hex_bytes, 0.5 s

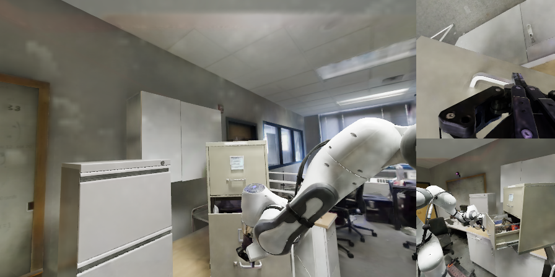R 158 441 708, 2 93 37, -98 9 -17, 0. Camera 703, 0 -9 100, 100 4 0

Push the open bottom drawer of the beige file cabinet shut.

70A80085F82F5FE9B5FED
